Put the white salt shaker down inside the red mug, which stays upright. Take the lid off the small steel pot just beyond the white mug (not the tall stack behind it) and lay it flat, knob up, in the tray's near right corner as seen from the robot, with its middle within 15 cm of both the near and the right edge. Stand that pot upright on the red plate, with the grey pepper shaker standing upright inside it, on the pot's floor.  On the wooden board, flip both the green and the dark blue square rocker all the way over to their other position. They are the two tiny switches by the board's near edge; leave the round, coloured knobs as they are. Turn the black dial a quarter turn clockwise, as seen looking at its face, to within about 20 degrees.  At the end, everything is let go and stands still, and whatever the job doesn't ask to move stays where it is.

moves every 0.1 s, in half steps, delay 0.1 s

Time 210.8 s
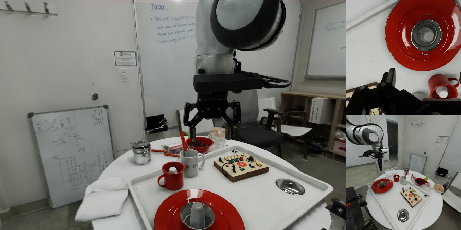C514 R524547356500600500400500498084e593404303

R492502500
R494502502
R496502501
hold
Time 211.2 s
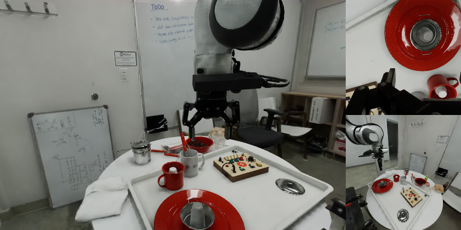C514 R523547356500600500400500497084e593404303

hold
hold
hold
hold
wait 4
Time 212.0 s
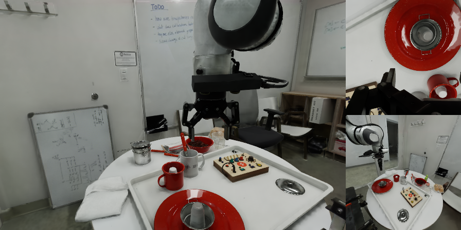C514 R523547356500600500400500498084e592404303

hold
hold
hold
hold
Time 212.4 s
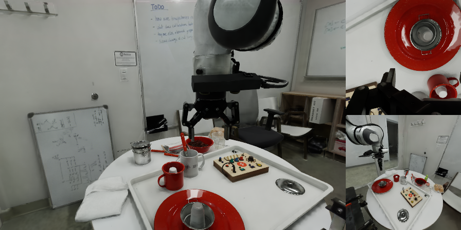C514 R523547356500600500400500498084e592404303

hold
hold
hold
hold
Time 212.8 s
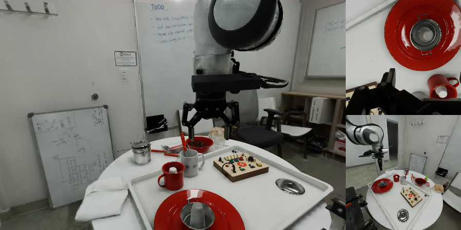C514 R523547356500600500400500498084e592404303

done
